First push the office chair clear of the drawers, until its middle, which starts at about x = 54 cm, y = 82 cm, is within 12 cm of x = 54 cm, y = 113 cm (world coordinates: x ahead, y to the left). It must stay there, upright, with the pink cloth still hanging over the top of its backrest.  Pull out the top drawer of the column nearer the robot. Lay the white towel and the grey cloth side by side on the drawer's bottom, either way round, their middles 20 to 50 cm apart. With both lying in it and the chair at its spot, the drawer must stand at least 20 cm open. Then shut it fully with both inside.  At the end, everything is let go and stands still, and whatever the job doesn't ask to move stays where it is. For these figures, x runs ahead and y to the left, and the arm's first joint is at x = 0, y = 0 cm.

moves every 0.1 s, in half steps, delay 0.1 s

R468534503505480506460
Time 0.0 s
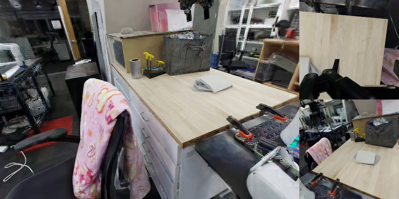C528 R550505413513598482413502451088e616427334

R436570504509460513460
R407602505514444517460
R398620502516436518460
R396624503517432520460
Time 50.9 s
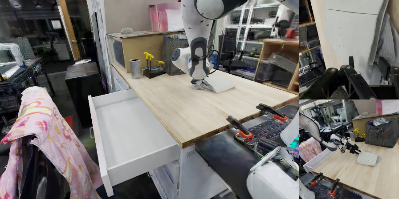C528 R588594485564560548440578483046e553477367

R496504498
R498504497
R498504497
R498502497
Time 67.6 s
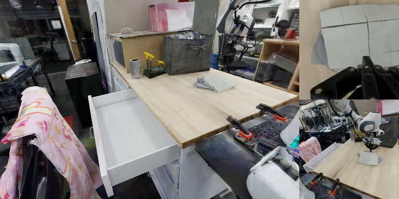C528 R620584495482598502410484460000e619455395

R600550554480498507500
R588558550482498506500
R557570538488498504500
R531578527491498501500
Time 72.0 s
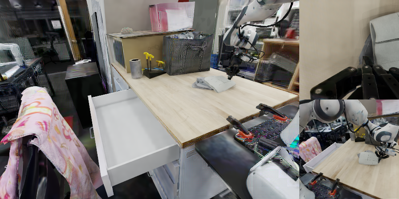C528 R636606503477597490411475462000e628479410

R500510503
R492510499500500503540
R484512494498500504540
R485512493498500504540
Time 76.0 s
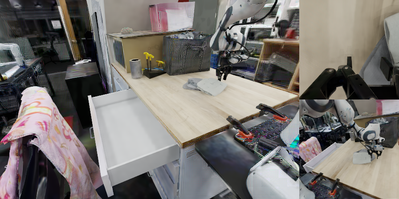C528 R624604501499600501411500454052e612469406

R502490486
R500498493
R498504497
R498506501
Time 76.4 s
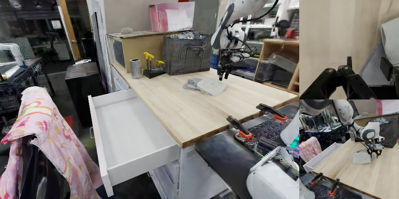C528 R625602499500600501411500454052e613467404

R500504503
R501504504
R501504504
R500504507
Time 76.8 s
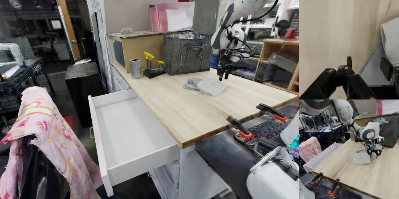C528 R624602498499600500411500454052e612467404

R500504507
R500502507
R500502507
R500502507
R500504507
R502504506
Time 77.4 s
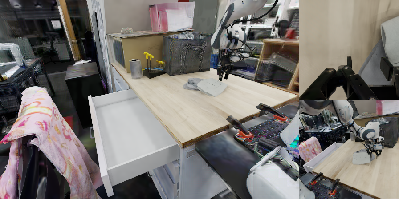C528 R624602498499600500411500454052e612467404

R501504504
hold
hold
hold
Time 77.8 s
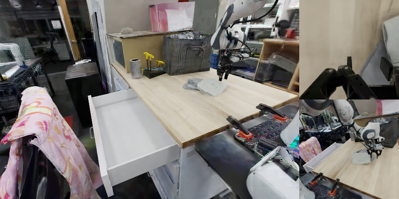C528 R625603499500600500411500454052e612467404

hold
hold
R513472498500500500490
R526446499500500500490
R530432481498520514493
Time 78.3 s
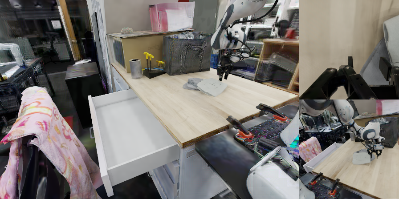C528 R625602500500600500411500454045e613467404

R528422460495540528500
R523426439493558542500
R517432421493568552500
R505444410492572557500
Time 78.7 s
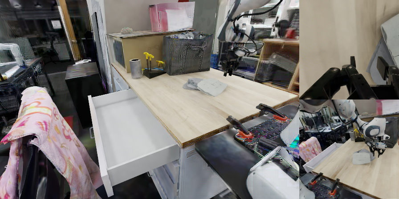C528 R631594497489599499405489472042e618462402

R495454405492574557500
R485466410503572559500
R479476419513570559500
R477486423520568559500
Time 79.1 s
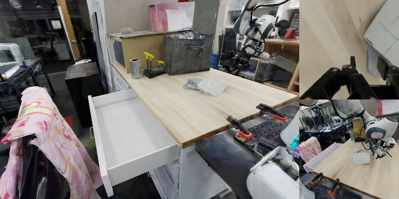C528 R634589488461592506409460509042e628456396

R483494426524568554500
R488502425526568550500
R489506427527568547500
R487514433522560541500
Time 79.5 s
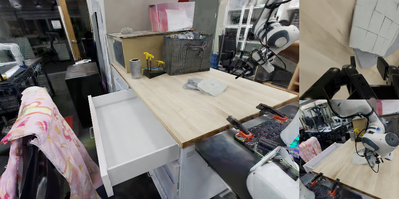C528 R631590481440573533434432532042e636452391

R484520440518550536500
R479528464514532522500
R476540483508518511500
R480534492504508502500
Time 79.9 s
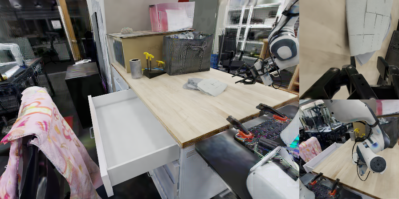C528 R630593475439558554457419539042e642452390

R484522494
R492512496
R499504498
R500504497
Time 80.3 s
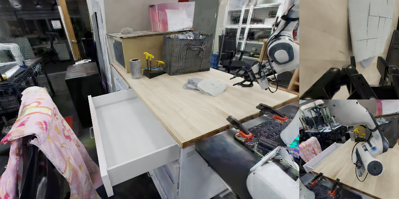C528 R627596475438557555459418539042e643455391

R501506494
R500506493
R500506490
R499506488
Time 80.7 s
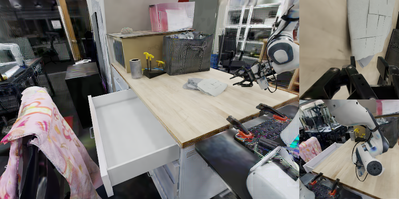C528 R627596476439556556459417538042e643455391

R500504490
R500500493e510496493
R502498496
R502496499
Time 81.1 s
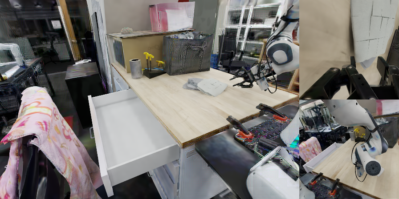C528 R627597475440557556458418539042e643455391

R503496498
R500496497
R499496498
R496496498
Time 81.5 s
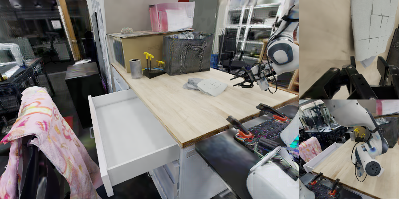C528 R628597475440557556458418539042e644455391

R499496498
hold
hold
hold
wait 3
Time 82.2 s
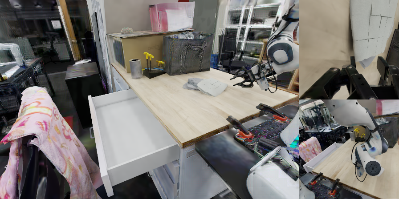C528 R628597475440557556458418539042e644454391

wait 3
R494514505
R488528511
R483540514
R481552521
R479554530
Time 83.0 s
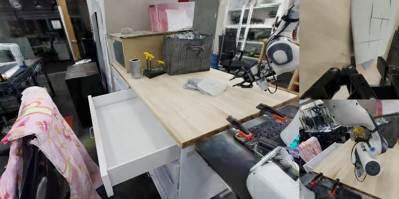C528 R626598474439557555458418539042e644455391

R479554540
R477544546
R475534548
R477528546
